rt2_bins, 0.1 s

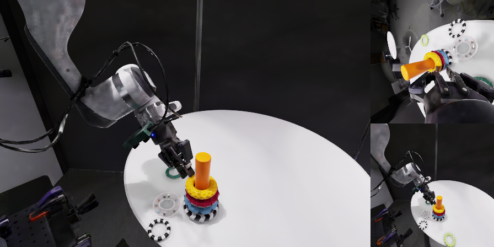R 493 -170 102, 10 -64 -76, -11 76 -65, 32. Camera 193 -486 503, 60 64 -48, 73 -68 0

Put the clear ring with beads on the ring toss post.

0 124 134 125 127 128 128 164
